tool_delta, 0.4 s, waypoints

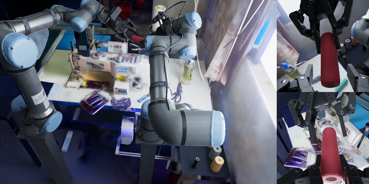R 44 634 999, -68 61 42, 52 0 85, 30. L -2 636 1027, 83 48 -29, -48 33 -81, 55. Camera 1242, 2 71 70, 100 -2 0

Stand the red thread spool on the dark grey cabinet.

R500500500500500500470 L507500453500500500499
